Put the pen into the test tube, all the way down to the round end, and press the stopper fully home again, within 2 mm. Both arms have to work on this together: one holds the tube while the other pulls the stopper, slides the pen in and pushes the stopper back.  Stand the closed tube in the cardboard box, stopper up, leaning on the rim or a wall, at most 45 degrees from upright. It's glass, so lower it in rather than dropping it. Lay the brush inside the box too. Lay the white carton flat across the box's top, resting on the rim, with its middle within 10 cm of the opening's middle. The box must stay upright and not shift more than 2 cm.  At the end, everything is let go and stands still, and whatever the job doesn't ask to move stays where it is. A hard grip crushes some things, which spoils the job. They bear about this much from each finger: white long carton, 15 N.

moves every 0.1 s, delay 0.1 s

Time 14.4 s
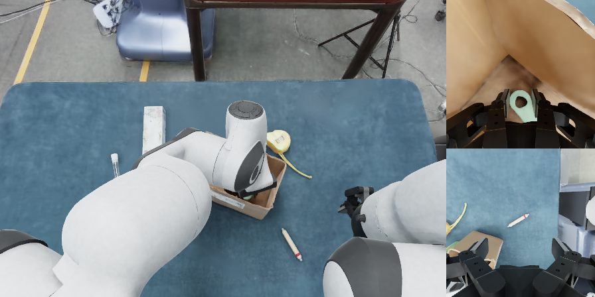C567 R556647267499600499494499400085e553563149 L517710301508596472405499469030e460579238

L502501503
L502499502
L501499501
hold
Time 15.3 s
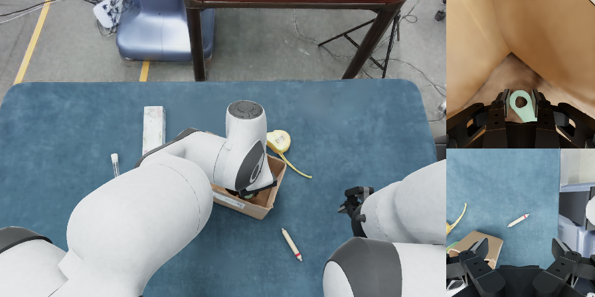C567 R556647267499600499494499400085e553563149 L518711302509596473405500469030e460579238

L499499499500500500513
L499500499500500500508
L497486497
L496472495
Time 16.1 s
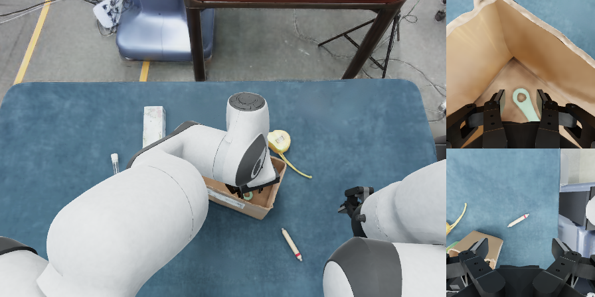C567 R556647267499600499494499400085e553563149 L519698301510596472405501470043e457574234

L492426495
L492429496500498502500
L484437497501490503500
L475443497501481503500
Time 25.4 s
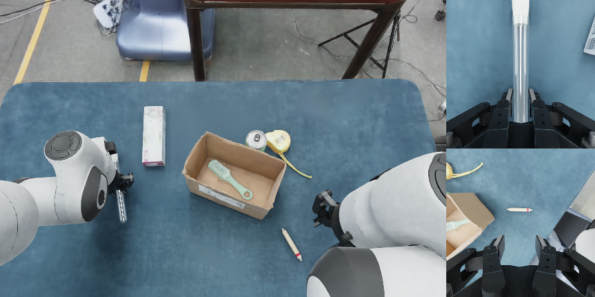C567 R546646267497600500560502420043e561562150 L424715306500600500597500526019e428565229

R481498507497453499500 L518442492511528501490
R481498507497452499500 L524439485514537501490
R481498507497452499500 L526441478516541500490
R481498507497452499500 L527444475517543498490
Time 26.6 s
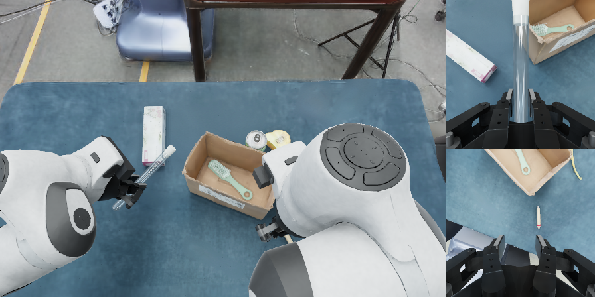C567 R526644270501600496586501551043e572559164 L453672298538590523556498417019e426554186

R481498508498453496500 L548502473508542487490
R481499509498455496500 L549509475506542487490
R480501509498457496500 L549512479504542487490
R479507510498465497500 L547516484502541487490
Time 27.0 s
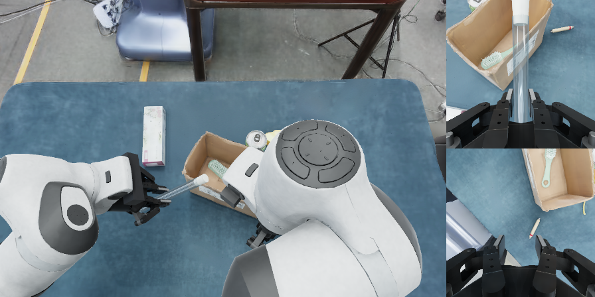C567 R520643271505600497553500585043e572558169 L471671288560580507513499401019e423555188

R479512512498473497500 L545521488500540488490
R486511512499483497500 L535524495499533491490
R492508512500490498500 L527525500498527494490
R497504510500495498500 L513522505499516498490
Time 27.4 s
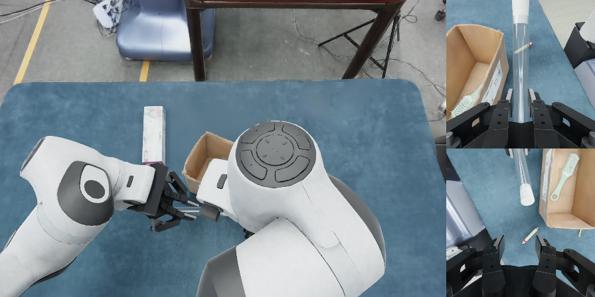C567 R514646272507600496534501594043e571557173 L485673282568571483475501403019e427555198

R500501509501497499500 L503518508499508500490
R500500508 L496513508
R500500507 L494508506
R500501506 L493507505
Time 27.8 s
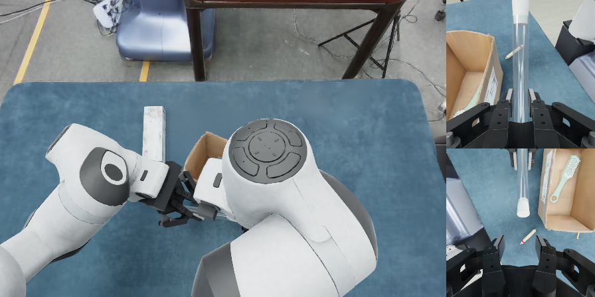C567 R515646273508600497533500594043e570556175 L487675283568570477468500405019e431556205

R499502504 L493507504
R499502503 L494507503
L496507502
L498505501
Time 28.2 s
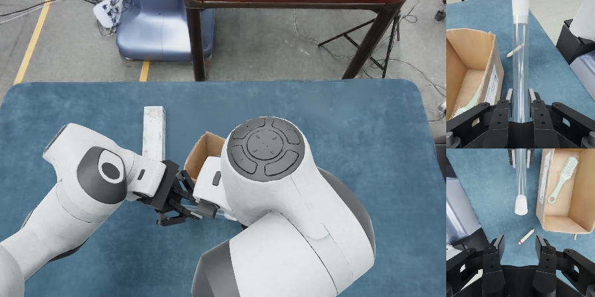C567 R514646274508600497532500595043e570556176 L486676284568570478469500405019e432556205

L500503501
hold
hold
hold
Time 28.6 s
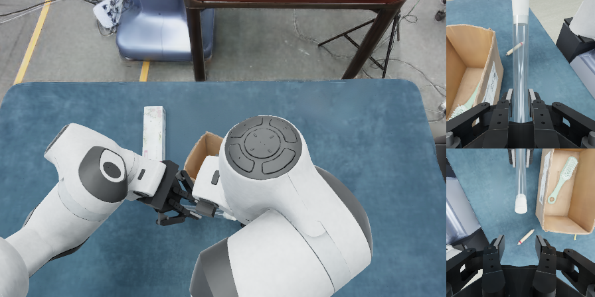C567 R514646274508600497532500595043e569556176 L486677284567571478469500405019e432556206

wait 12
R493506503
R484514507
R477521510
R472527511
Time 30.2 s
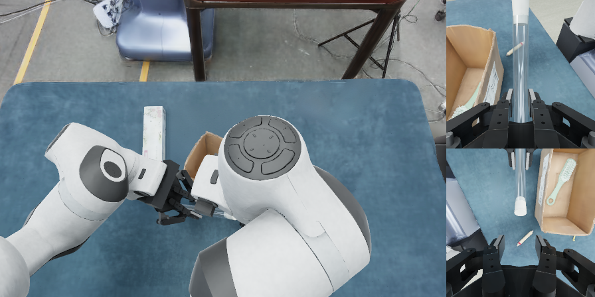C567 R512647276508600499531499595043e568556178 L486677284567571478468500405019e432556206

R472529510
R472528509
R478519506498502500500
R483511504498503500500
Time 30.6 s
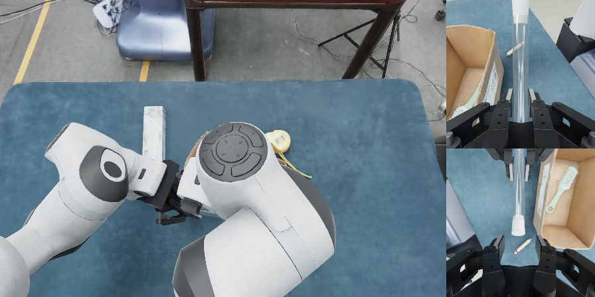C567 R507655278509600499529498596043e564555182 L486677284567571478468500405019e432556206

R488504502498503501500
R490501501498503501500
R490501499498503502500
R491502499498503502500
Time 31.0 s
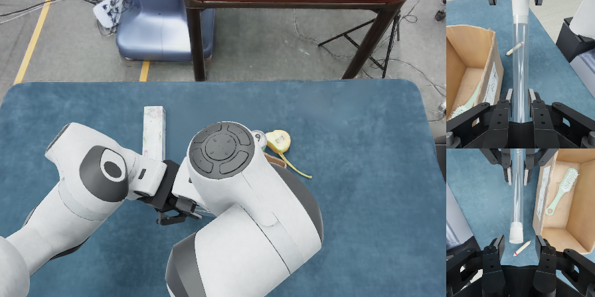C567 R506655279509600499530498596043e562554184 L486677284567571478468500405019e432556206

R492503499498502501500
R495503500
R497502500
hold
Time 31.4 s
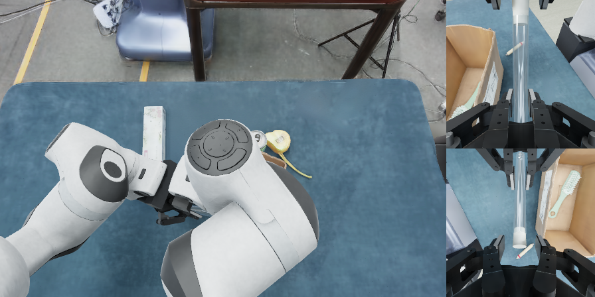C567 R504656278508600497531500595043e561554185 L486677284567571478468500405019e432556206

hold
R502499500
R502498499
R502499499
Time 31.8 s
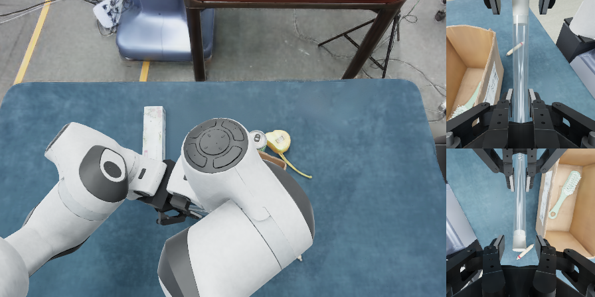C567 R504656279509600497532500595043e560554186 L486677284567571478468500405019e432556206

R502499499
R502499499
R502499499
R502499499
R502499499
R502499499
R501499499
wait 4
R501499499500500500460
R501498499500500500460
R501499499500500500460
R500500500501500500475
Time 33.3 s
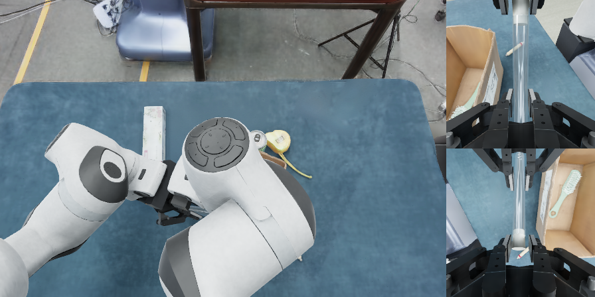C567 R504656279509600496532501595018e561554185 L486677284567571478469500405019e432556206

R500500500501500500482
R500500500501500500482
R505496498501500500482
R509491497
R513487495
R517483494 L499502500
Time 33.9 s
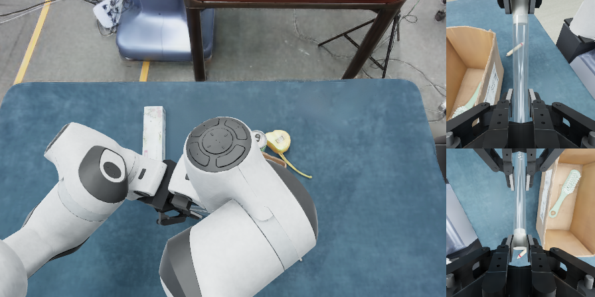C567 R505655278508600497532501595018e562554184 L486676284567571478468500405019e432556206

R521480492 L498504500
R523477492 L498504500
R529476493 L498503501
R536477494502498501490 L500501502
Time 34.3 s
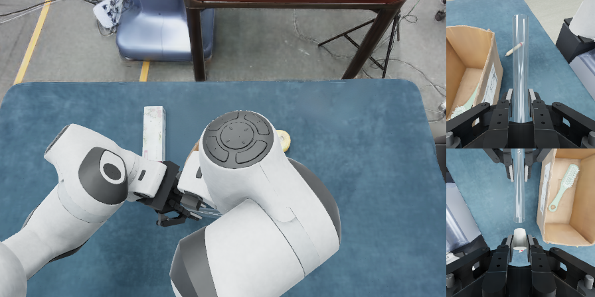C567 R510648276507600496533501594018e566555179 L486677283567571478469500405019e432556205

R554486504504498506490 L500500503
R570494513506498511490 L501500503
R581511519507499516490 L501500503
R583524522509499520490 L501500503
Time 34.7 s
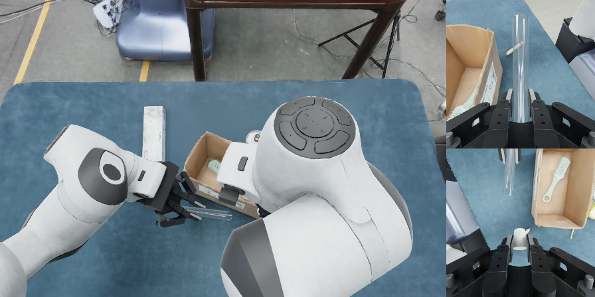C567 R527643280498600499533502594018e573557173 L486677283567571478469500405019e432556205

R568548519510499521490 L501500503
R551566515511499521490 L501500503
R530581509510499521490 L501500503
R518589507509499520490 L500501503
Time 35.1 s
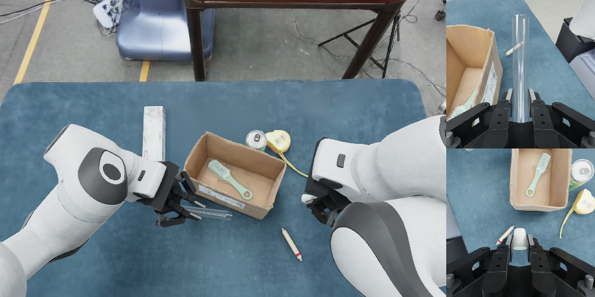C567 R548658286475596508532500595018e582560171 L486677283567571478469500405019e432556206

R513592507507499519490 L500501502
R514594510507500517490
R519594513506500514490
R524594515506500512490
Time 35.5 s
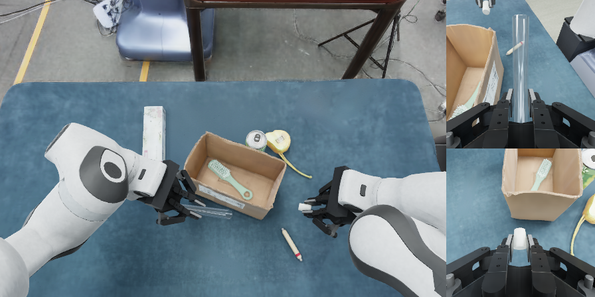C567 R551683287452586514531502595018e591563182 L486677284567571478469500405019e432556206

R522588514506500509490e560543568
R520584514505500508490e568556558 L501498499
R513571512504501507490e564557545 L501498499
R504559510503500507490e557555534 L501498499
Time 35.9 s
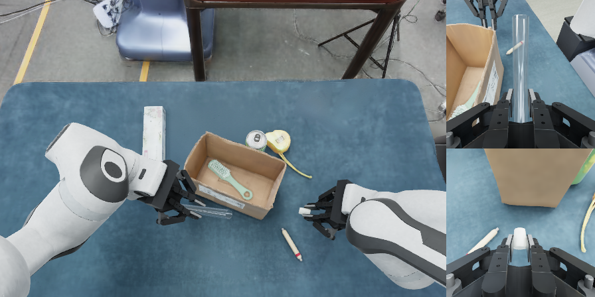C567 R557705288447583516531501595018e601571197 L486677284567571478469500405019e432556206

R498542510504500506490 L501498499
R498527513504500503490 L501499499
R504514514504500500490 L500499499
R507507513503500498490e508510506 L500499499
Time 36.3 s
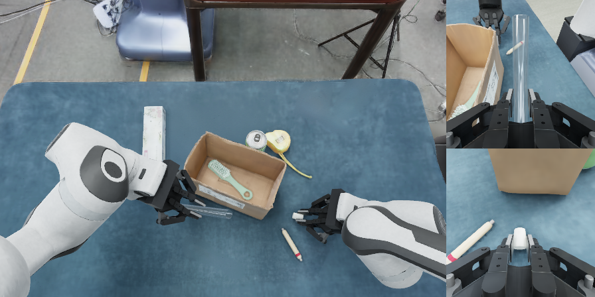C567 R554715288441579517532504595018e612582204 L486677284567571478468500405019e432556206

R509504511503500496490 L500499499
R510503510503500496490
R509503509502501497490
R509503508502501497490
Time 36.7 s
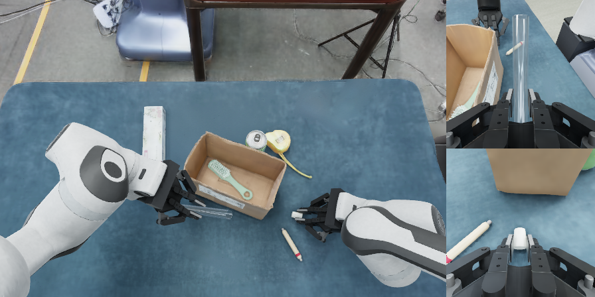C567 R555716289441579517531502595018e614583204 L486677284567571478468500405019e432556206

R507503507
R503502506
R500501504
R499501503
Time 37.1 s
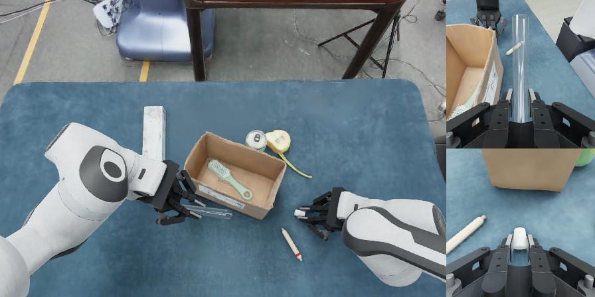C567 R557716290443580519531500595018e614583205 L486677284567571478468500405019e432556206

R499501503
R500501502
R500501502
R500500501
R500500500
R500500500500500500522
R500500500500500500522
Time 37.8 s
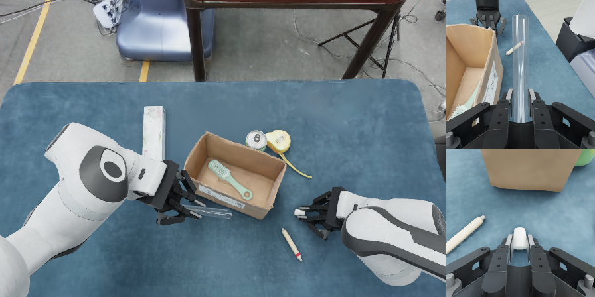C567 R557716290443580519531500595018e614583205 L486677284567571478468500405019e432556206

R500500500500500500522
R500500500500500500512e505505496
R500488498499501499500e500496488
R499476496
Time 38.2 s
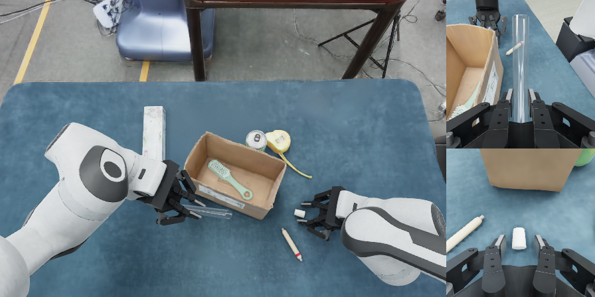C567 R557716291444581518532500595040e613583204 L486677284567571478468500405019e432556206

R499469485495510494500
R498466470490517487500
R499473451483523480500
R502484437476527475500
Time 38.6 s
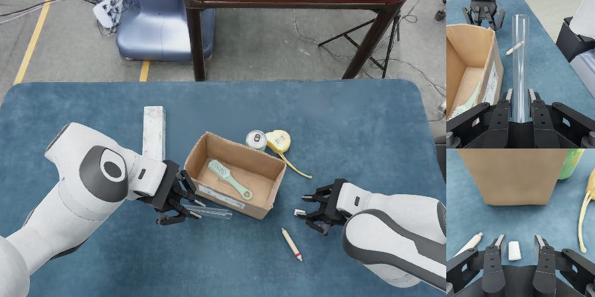C567 R553703293447581525546502589040e607576198 L486677284567571478468500405019e432556206

R507497427470528472500
R512506424467530472500e380441481
R514511424464532475500e403460478
R512509424462534479500e428475474
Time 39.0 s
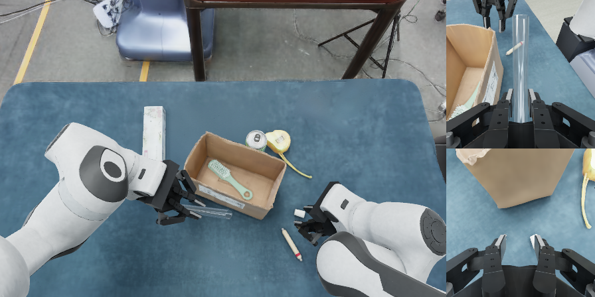C567 R551696281470594519567507574040e585561189 L486677284567571478468500405019e432556206

R511508432466531484500e452486475
R510506441471527487500e470492479
R509508455480518492500
R505509467487509496500
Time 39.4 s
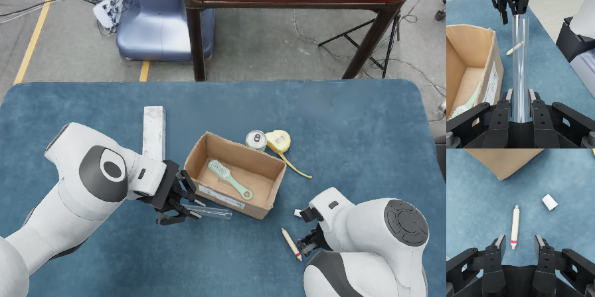C567 R553695269486599501586511550040e573556183 L486677284567571478468500405019e432556206

R503509474491504499500
R502509476492501499500
R502509477492500499500
R501510478492500499500
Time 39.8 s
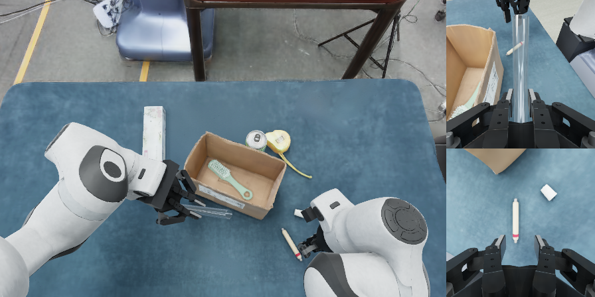C567 R554696267487599498587512548040e572556182 L486677284567571478468500405019e432556206

R501508482494500499500
R500507487496500500500
R500505492
R500504496
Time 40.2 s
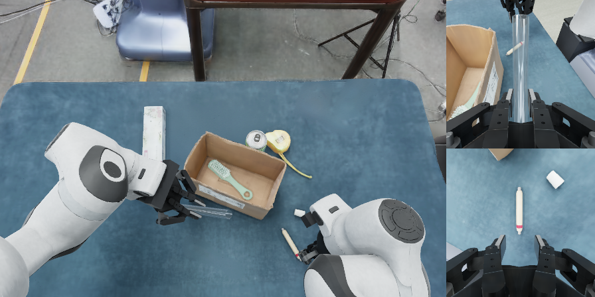C567 R554697263488599493587514547040e572556181 L486677284567571478468500405019e432556206

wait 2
R500501502
R500501502
R500501502
R500501502
R500501502
R500501502
R500501502
R501501502
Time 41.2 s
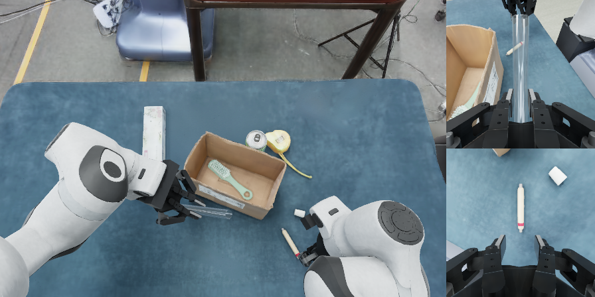C567 R554697262487599493587515546040e572556181 L486677284567571478468500405019e432556206

R501500502
R501500502
R500500502
hold
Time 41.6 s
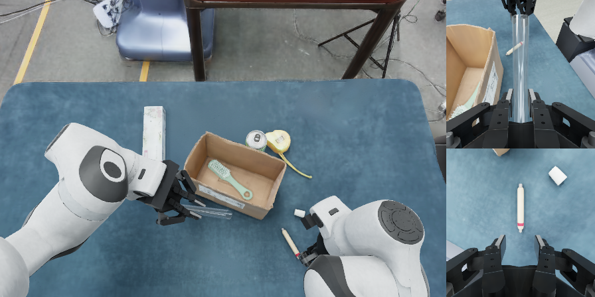C567 R555698262487599493587515547040e571556182 L486677284567571478468500405019e432556206

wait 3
R497512500
R495525500
R494539498
R496549495
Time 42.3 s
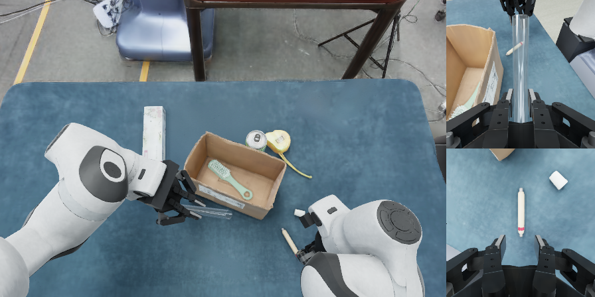C567 R552701264485599495587516546040e568556188 L486677284567571478468500405019e432556206

R499547493499499496500
R503541494499498495500
R505528495499498495500
R505518498499499496500
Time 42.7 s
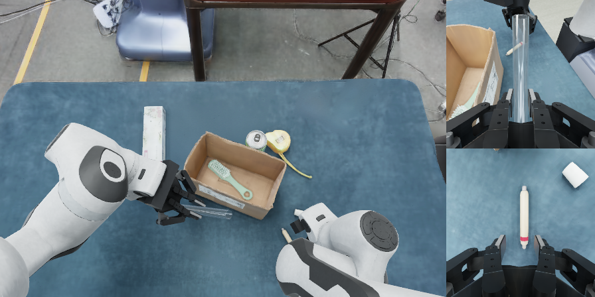C567 R551714262486599494587515547040e556556203 L486677284567571478468500405019e432556206

R504510501
R501506502
R498503501
R497501500
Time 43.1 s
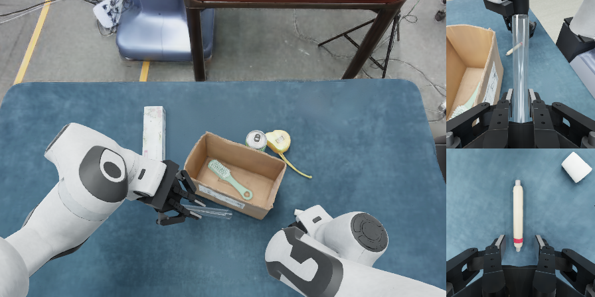C567 R552717262489599494587513547040e547558209 L486677284567571478469500405019e432556206

R497500499
R497500499
R497500499
R497500499
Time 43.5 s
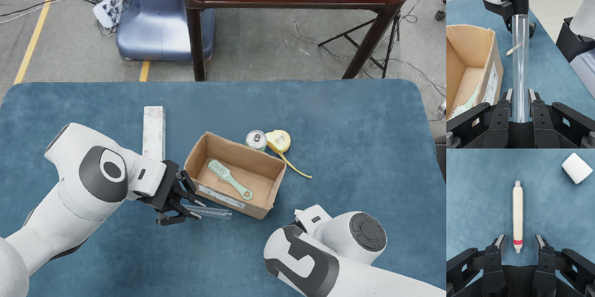C567 R552717262489599494587513547040e546558209 L486677284567571478469500405019e432556206

R498500499
R498500499
R498499499
R498498499
R498498499499499501461
R498498498499499501461
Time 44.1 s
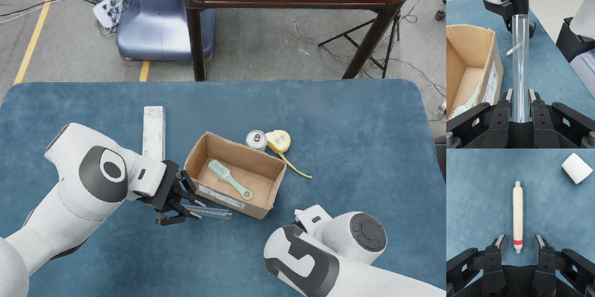C567 R552717262489599494587513547038e546558209 L486677284567571478469500405019e432556206

R498498498499499501463
R497499497499499501478
R496499497498499501488
R497499497499500501488
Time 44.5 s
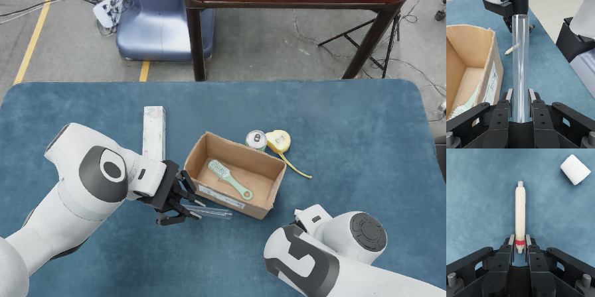C567 R552717263489599494587512548012e547558209 L486677284567571478469500405019e432556206

R496485497498500501488
R496471497
R493446499495496499490e581489427
R487423500493492498490e585491409
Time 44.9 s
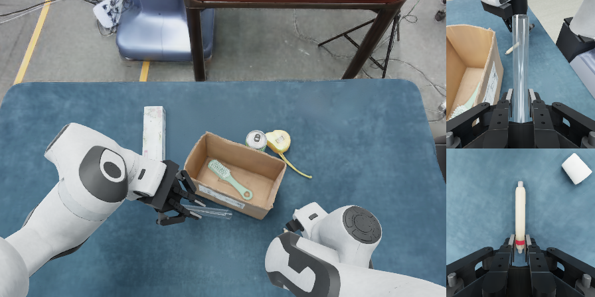C567 R553715262494599489586511550012e553557204 L486677284567571478469500405019e432556206

R484402503491487495490e579495402
R486385509491484491490e563499408
R488379513492481487490e542503427
R487385513492480486490
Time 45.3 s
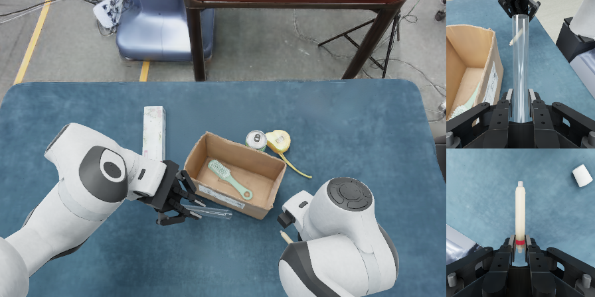C567 R549689262506597475578511562012e568556188 L486677284567571478469500405019e432556206

R486399509491480484490
R485411508489479483490
R481417509489477481490
R477419512488475481490
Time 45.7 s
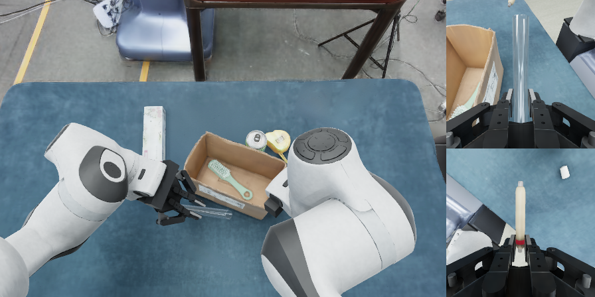C567 R546657263528591470565505576012e571556179 L486677284567571478469500405019e432556206

R461432520488473479490
R446445528488472477490
R433474534489475478490
R426498537490478480490
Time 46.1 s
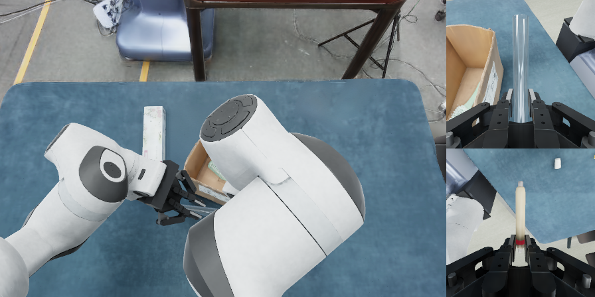C567 R534636266553581475544499590012e562555186 L486677284567571478469500405019e432556206

R437517533492485485490
R452525527493491490490
R473518518494495495490
R487508511496498499490
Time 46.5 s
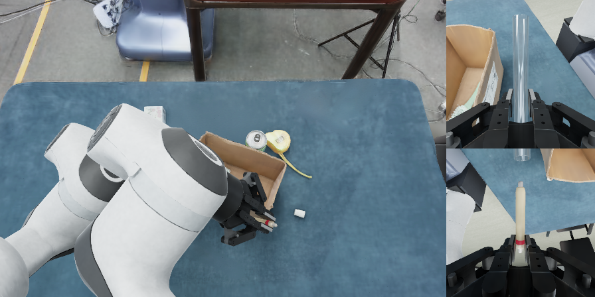C567 R518642273568571479533497595012e545556198 L486677284567571478469500405019e432556206

R494499505497499501490
R497495501498499503490
R497495500498499503490
R498498500497498503490
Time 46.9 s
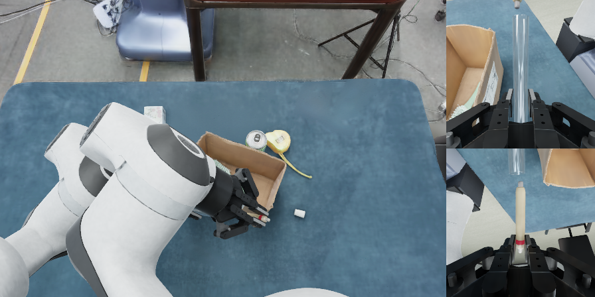C567 R517642275568570479532497595012e541557201 L486677284567571478469500405019e432556206

R498499499498499502490
R498500498
R498501497
R498501497
